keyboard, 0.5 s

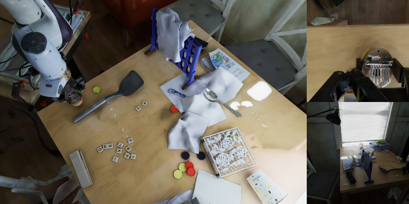R -334 788 416, -1 100 2, 79 0 61, 52. Camera 820, 0 89 45, 100 0 0

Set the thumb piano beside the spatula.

> f8 x40
